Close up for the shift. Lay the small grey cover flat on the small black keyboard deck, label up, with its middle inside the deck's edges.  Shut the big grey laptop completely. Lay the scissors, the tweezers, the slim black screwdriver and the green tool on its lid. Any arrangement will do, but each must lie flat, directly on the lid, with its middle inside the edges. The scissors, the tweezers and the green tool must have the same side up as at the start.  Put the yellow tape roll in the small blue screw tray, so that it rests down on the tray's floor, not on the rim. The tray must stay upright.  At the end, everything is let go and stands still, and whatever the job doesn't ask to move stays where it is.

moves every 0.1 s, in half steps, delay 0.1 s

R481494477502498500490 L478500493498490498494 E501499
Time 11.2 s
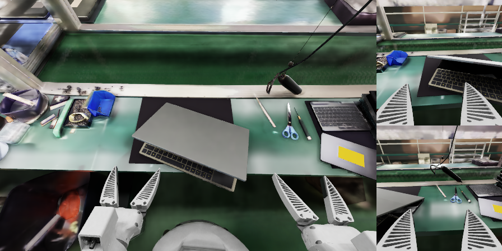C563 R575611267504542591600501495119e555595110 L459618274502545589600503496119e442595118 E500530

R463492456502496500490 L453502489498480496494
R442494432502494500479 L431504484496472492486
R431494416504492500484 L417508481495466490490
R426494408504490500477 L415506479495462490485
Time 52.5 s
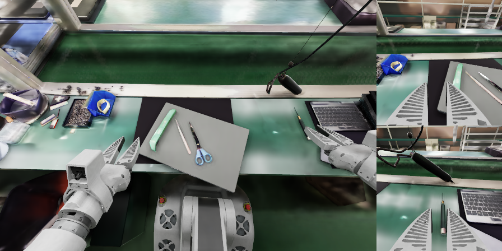C563 R614628313491554584599500511034e594598166 L450614296505553585600500494042e421597154 E500530

R500514524
R499500510
R500496504
hold
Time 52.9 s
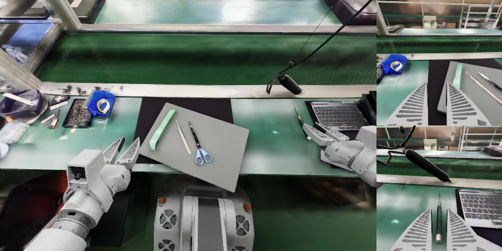C563 R615630317492554584600499510034e593598169 L450614296505553585600500494042e421597154 E500530

hold
R500514506
R499528508500498500500
R501534508
R501528510
R498516506
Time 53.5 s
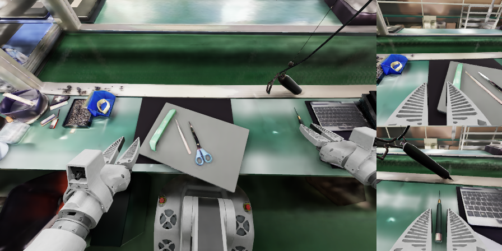C563 R615635318492554584599499510034e593598169 L450614296505553585600500494042e421597154 E500530

R498504502
R498500502500498500466
R498500504500498500466
R500498504500500500487
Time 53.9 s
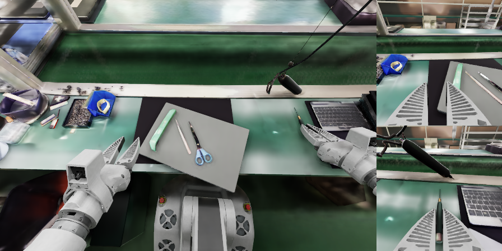C563 R615637319491554584599499511013e593598170 L450614296505553585600500494042e421597154 E500530

R500498502500500500488
R500500500500500500488
R500500500500500500488
hold
R499476492
R499450484
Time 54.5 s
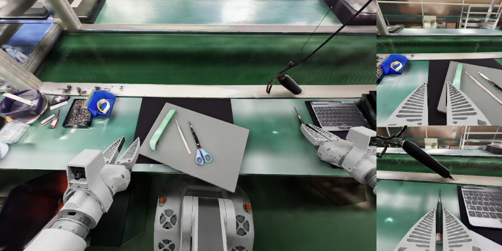C563 R614636319491554584599499511012e593598170 L450614296505553585600500494042e421597154 E500530

R476430471
R449428461
R415456457
R395484459500498502490
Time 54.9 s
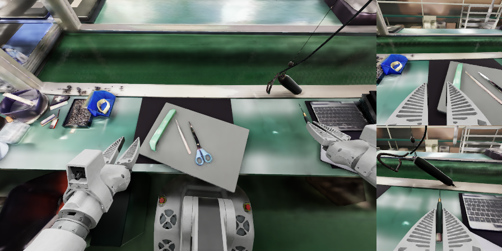C563 R608623314492553584599498510012e592599167 L450614296505553585600500494042e421597154 E500530

R381502457
R385502457500496502490
R387502459
R389502459
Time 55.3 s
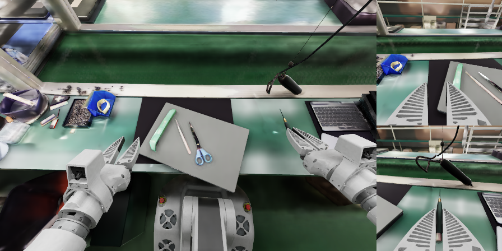C563 R585621306490553584599499513012e581603161 L450614296505553585600500494042e421597154 E500530

R387502459
R389500459500498500490
R391500459e450504465
R393500459
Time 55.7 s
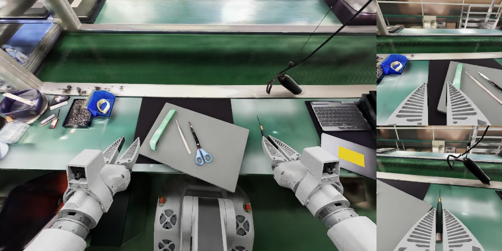C563 R563621299489553584599498514012e569605154 L450614296505553585600500494042e421597154 E500530

R389500457498498502490
R391500459
R404508464
R416518467500498502490
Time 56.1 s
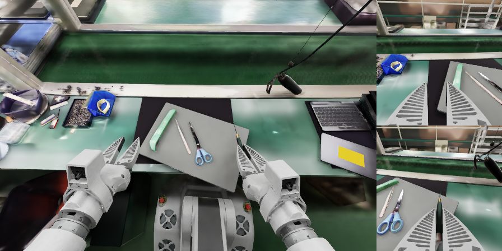C563 R540621291488553584599498515012e559605147 L450614296505553585600500494042e421597154 E500530

R453532481
R485546491
R502540496
R502532496
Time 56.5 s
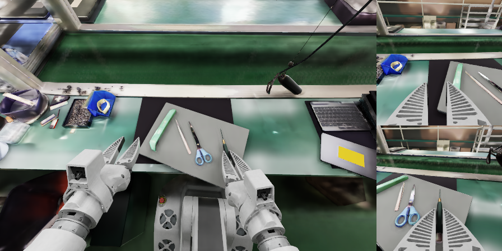C563 R531627288487553584599499516012e555604141 L450614296505553585600500494042e421597154 E500530

R502518496500500500516
R500508496498500500516
R500502498498500500514
hold
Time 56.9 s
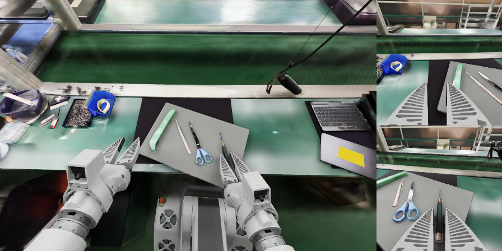C563 R532630287487554583599499516025e556604139 L450614296505553585600500494042e421597154 E500530

hold
hold
R502478496
R503456492
R536448500498502500500
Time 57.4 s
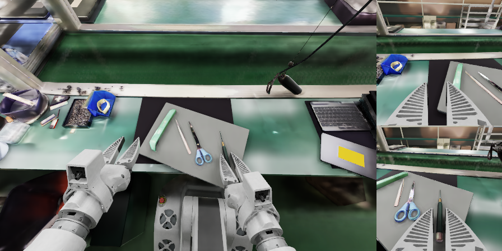C563 R532628286487554583599499516027e556604141 L450614296505553585600500494042e421597154 E500530

R571450510496502502500
R591466518494500502495
R604480524492500502495
R610488525490502503493
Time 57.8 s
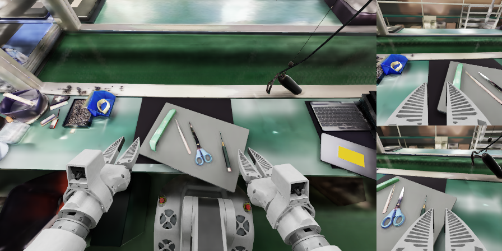C563 R546620288487556582599502515023e561604150 L450614296505553585600500494042e421597154 E500530

R624492528490504499500e657484576
R644490531488504499494e655470574
R661484536488506499500e645458567
R655482538490506499495e620452555
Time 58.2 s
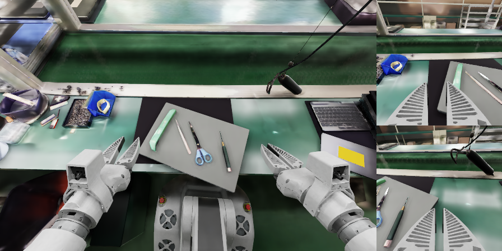C563 R566620293486562577599506514015e584602161 L450614296505553585600500494042e421597154 E500530

R634486534492504499500
R620490528492502501500
R618490527492502501500
R620488527490504501500e593428520
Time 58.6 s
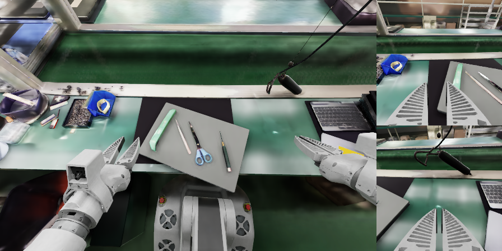C563 R592618299487567573599507512011e604592170 L450614296505553585600500494042e421597154 E500530

R626488528490504501500e593418520
R630488528488506503489
R632488528486506503489
R630486530482508503500e556396557
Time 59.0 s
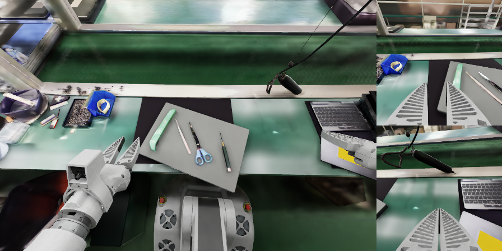C563 R615618303486573567599511509000e619577176 L450614296505553585600500494042e421597154 E500530

R634480532478510503500e541386574
R639468535480510505500
R635462542482512505500
R589488538492510504500
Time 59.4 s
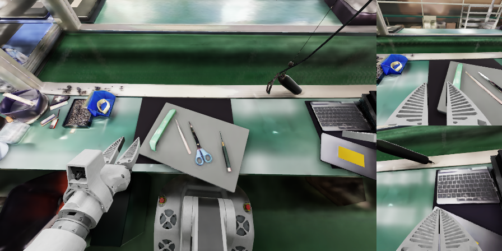C563 R639624305486585551599515503000e625559189 L450614296505553585600500494042e421597154 E500530

R542516537500506506500
R513550515
R501542510
R496526502
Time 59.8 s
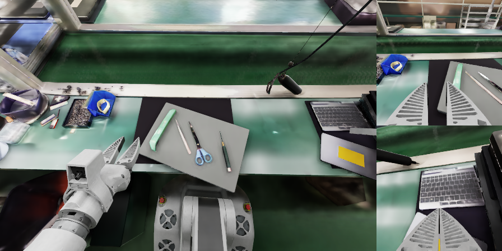C563 R648628310486586550599517499000e620553200 L450614296505553585600500494042e421597154 E500530

R500516496
R500506498
hold
hold
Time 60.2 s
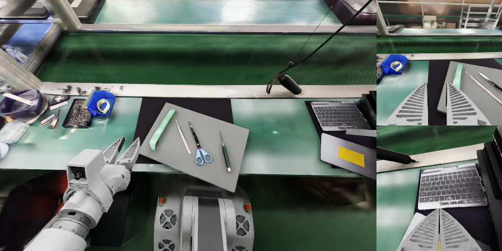C563 R648631310485585550598517499000e619554200 L450614296505553585600500494042e421597154 E500530

hold
hold
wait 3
R500508500
R502520500
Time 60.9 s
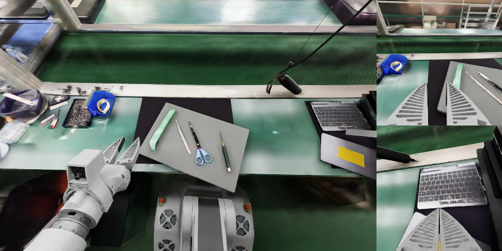C563 R648631310486586550599517499000e619554200 L450614296505553585600500494042e421597154 E500530

R502528498
R502530496
R502522496
R502514496
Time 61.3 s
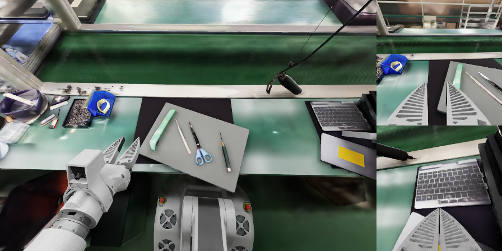C563 R648636311485585550598518499000e618556200 L450614296505553585600500494042e421597154 E500530

R499510492
R499510488
R495512480
R492512472
